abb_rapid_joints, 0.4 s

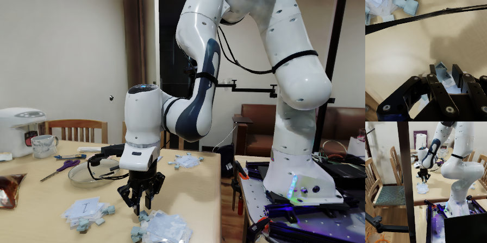R joints -13 23 30 -141 -45 159 -84, 442 171 52, 7 -5 -100, -62 -78 -1, 33. Camera 257 609 417, 16 -96 -23, -99 -16 1
MoveAbsJ [-12.8,23.1,29.5,-140.6,-44.8,158.9,-84.0], vmax, fine, tool0;
g_MoveTo 32.9;

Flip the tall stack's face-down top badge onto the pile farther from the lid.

MoveAbsJ [-11.7,23.5,28.0,-141.0,-47.4,161.7,-81.1], vmax, fine, tool0;
g_MoveTo 33.2;
